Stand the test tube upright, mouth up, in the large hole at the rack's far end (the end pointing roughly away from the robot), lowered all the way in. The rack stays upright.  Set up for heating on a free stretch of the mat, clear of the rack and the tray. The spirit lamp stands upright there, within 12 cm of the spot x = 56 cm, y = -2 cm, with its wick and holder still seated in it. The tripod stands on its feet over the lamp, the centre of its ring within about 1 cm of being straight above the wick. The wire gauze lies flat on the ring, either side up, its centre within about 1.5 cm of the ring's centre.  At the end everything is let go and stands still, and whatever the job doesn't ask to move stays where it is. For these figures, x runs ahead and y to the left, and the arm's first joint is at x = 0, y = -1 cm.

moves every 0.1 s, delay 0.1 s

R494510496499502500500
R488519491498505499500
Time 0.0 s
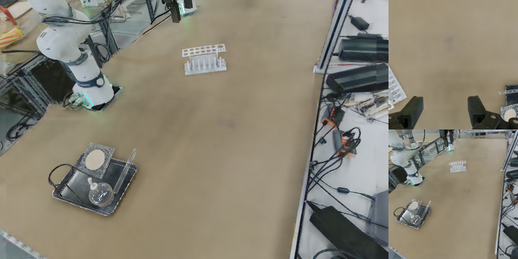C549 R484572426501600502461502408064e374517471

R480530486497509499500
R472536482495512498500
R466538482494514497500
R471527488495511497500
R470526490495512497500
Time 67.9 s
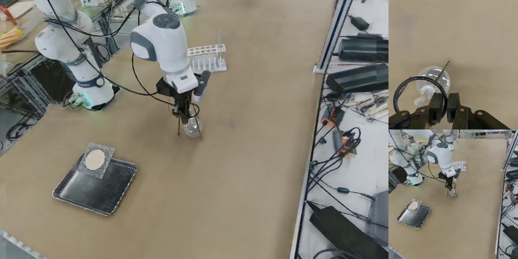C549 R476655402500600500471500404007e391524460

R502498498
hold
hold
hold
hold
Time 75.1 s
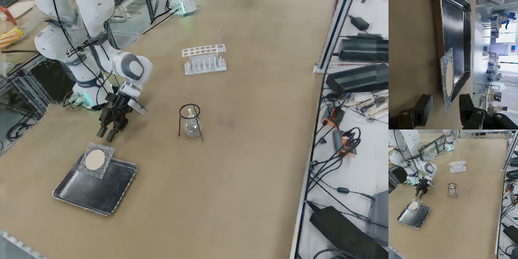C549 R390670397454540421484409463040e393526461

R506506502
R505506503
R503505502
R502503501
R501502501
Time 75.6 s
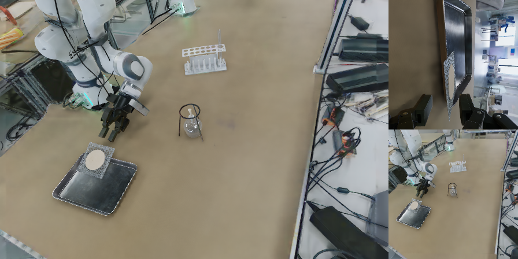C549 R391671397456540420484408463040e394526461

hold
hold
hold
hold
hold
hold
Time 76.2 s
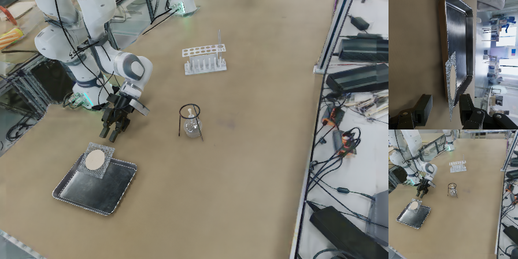C549 R392671398456541420483409462040e394526460

hold
R494502492
R489504484
R484504476
R480504473
R482504478
R487503483
R491503487
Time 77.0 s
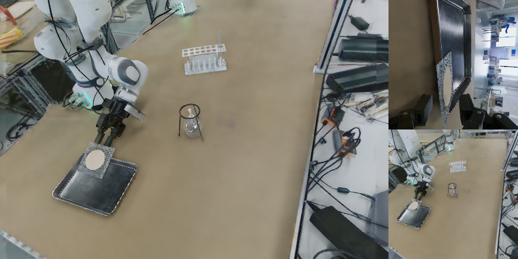C549 R387672390456541420483409463040e393527457

R494503491
R495503493
R496502495
R497502496
R499498498500500501500
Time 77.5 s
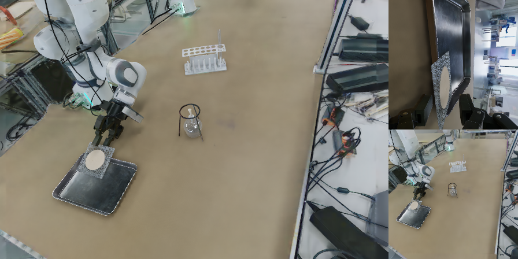C549 R386672388456541420484409462040e393526456

R501495499501500502500
R502491501501500503487
R503487502502500504487
R503486503502500504478
R503486504501500503485
R503487504501500502476
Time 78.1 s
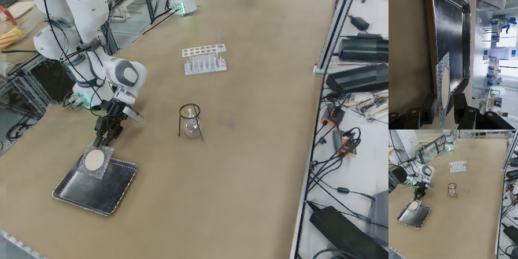C549 R387671388456541420486409461018e392526457

R501489504501500502483
R500491504501500502485
R499492505500500502490
R499493505
R499493505
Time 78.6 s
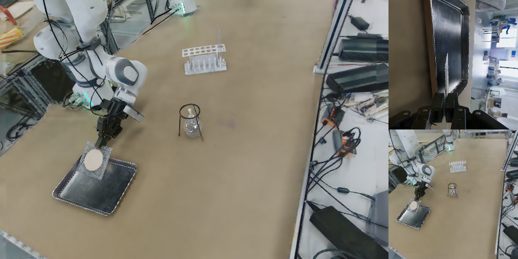C549 R387670388456541420486409461003e391525457

R499493504
R498493503
R498494502
R498495501
R498496500
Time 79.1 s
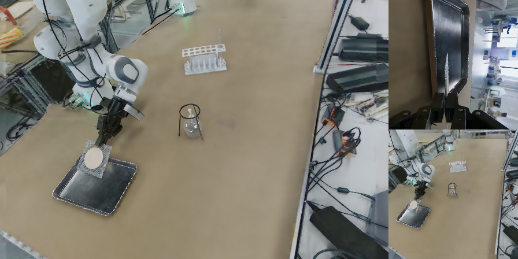C549 R388669389455541421487409460003e390524459

R498498499
hold
hold
hold
hold
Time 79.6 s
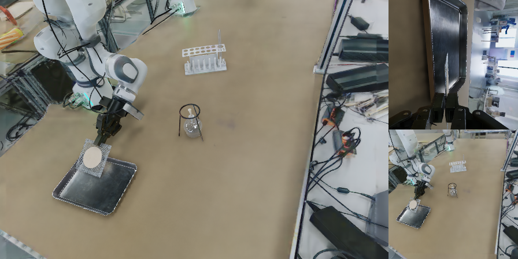C549 R387668389455540420488409461002e389524459

hold
hold
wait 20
R510493500500499500498
R519487500499497500498
R532480503497494500498
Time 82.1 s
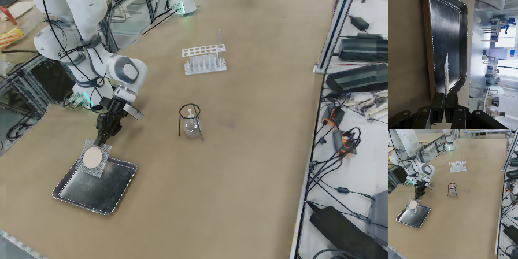C549 R389668389456540420487409462002e390524459

R539474505496492501498
R541471508496491501498
R541470510495490501498
R541470511495489501498
R540470512494489501498
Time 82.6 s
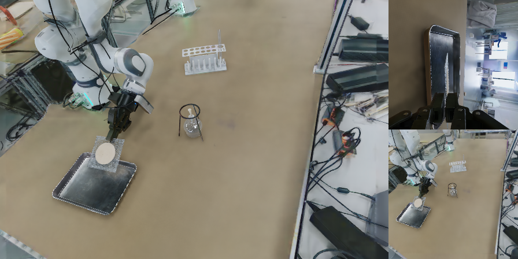C549 R404661390467535412490406466002e390523464

R541471514493488502498
R541471515493487502498
R542472515493487502498
R542473515492486501498
R543473515492485501498
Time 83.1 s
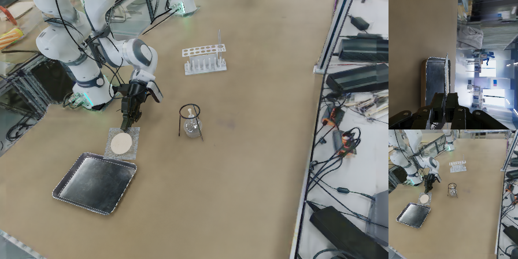C549 R421654396482527405495404474002e390523469

R542474515492485501498
R542476517492485501498
R543476518492485501498
R543478519491485500498
R543480520491485500498
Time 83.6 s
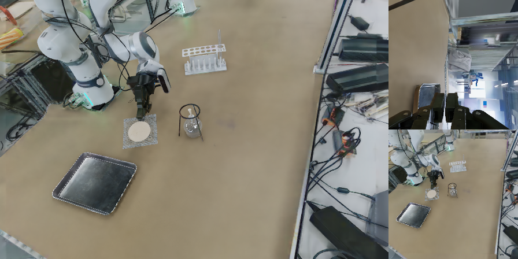C549 R437646402501517401498401483002e391523473

R543482521492486501498
R542485522492487501498
R542488523493488501498
R543490524493489501498
R543492524493489501498
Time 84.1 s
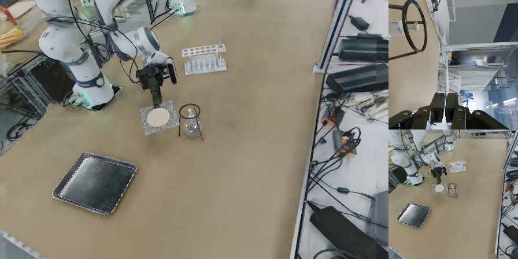C549 R453640410519508402499400492002e394524476

R543496524494492502498
R542501525495494502498
R540504524496496502498
R531504517497497503498
R524510511497499503498
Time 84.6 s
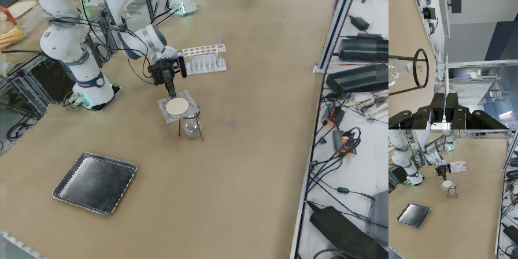C549 R468640420528503404498400496002e401528478

R517514506498500503498
R515516504498501503498
R513516503498501503498
R511513502498501503498
R508511501
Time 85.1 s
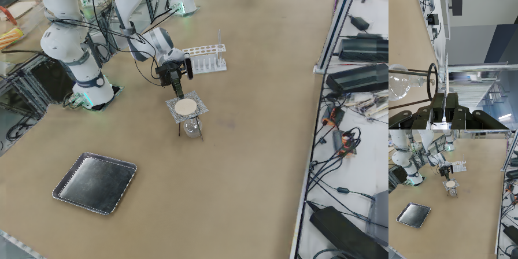C549 R473645422528503404499400496002e408532478

R505509500
R503508499
R503506499
R502505499
R502505498
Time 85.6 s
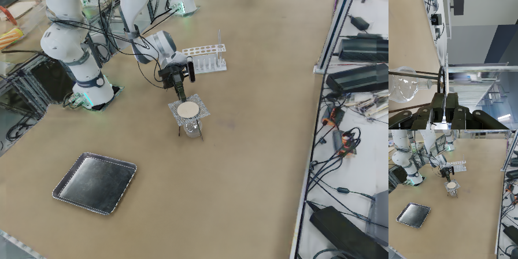C549 R474649422528503404501400497002e412535477

R501503498
R501501498
R501500498
R501499498
hold
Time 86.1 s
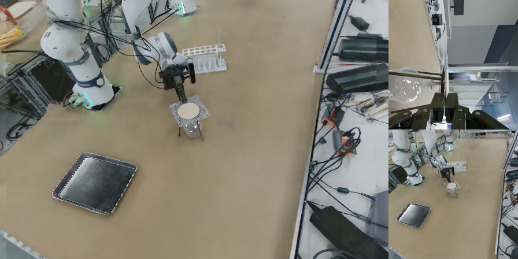C549 R474650422528503404501400497002e413537477

hold
hold
hold
hold
hold
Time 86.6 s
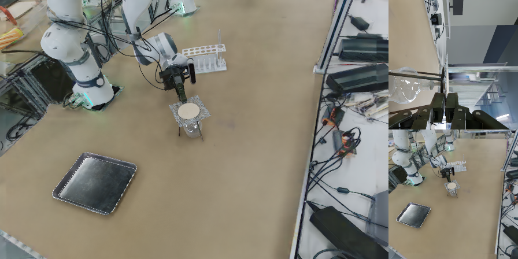C549 R474650422528502404501400498002e413537477

R499500500500500500524
R499500500500500500524
R499500500500500500522
R499500500500500500515
R499500500500500500509
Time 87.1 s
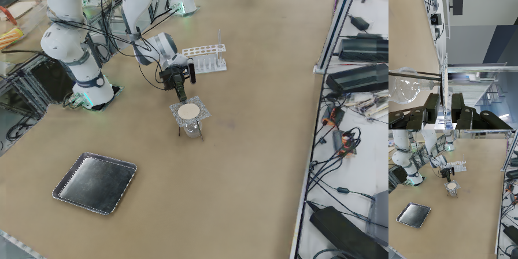C549 R474650422528502404501400498024e413537478

hold
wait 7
R497499507
R495498514
R493497521500500500506
R491496524500500500506
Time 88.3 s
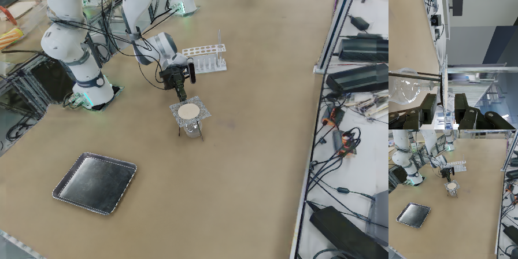C549 R474650424528502404501400499028e413537479

R490496523
R490496518
R490496514
R491496511
R491496511
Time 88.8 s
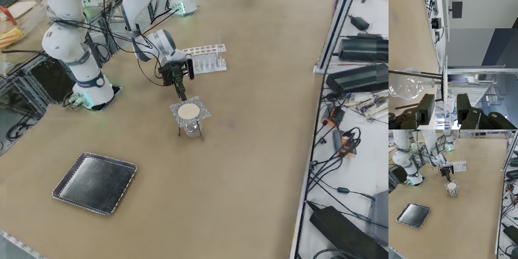C549 R473649430529501404502400499033e413537481

R491495511
R491495511
R492495508
R493496505
R493496503
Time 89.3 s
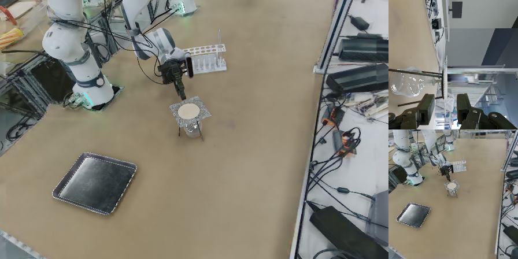C549 R472649433529501404502400499033e413537482

R493496502
R493496502
R494496502
R495496502
R497496501
R498496500
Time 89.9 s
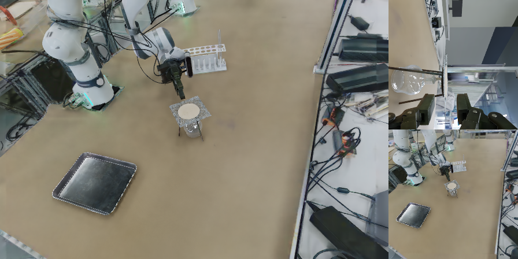C549 R471649434528502404501400499033e413536483

R499498499
hold
hold
R500502499
R500502499
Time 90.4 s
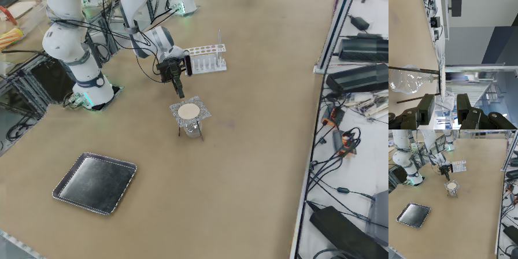C549 R470648434528501404501400499033e411535483

R501502499
R501502500
R501502500
R501502500
R501502500
R501502500
R501502500
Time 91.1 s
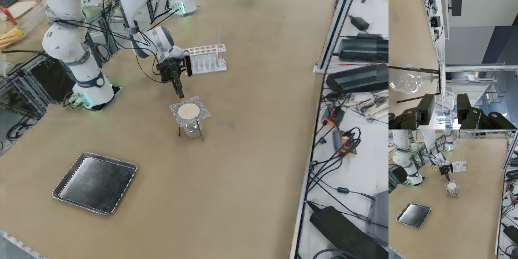C549 R470648434528501404501400499033e412535483

R501502500
R501502500
R501502500
R501502500
hold
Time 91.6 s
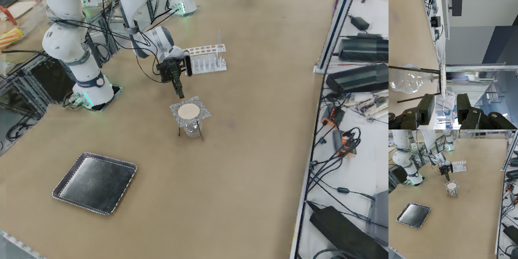C549 R470648434528502404501400498033e412535483

hold
hold
hold
hold
hold
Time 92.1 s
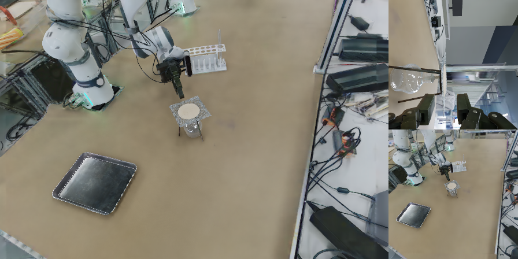C549 R470648434528502404501400498033e412535483

done
